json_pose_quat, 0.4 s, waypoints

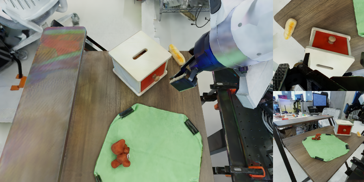R 505 -76 187, 26 -33 -91, 53 84 -15, 88. Camera 598 189 562, 4 -44 -89, -100 -8 -1
{"arm": {"position": [0.505, -0.076, 0.187], "rotation": [0.174, 0.257, 0.942, -0.128], "gripper": 0.088}}

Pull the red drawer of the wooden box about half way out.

{"arm": {"position": [0.536, -0.078, 0.130], "rotation": [0.194, 0.340, 0.906, -0.159]}}
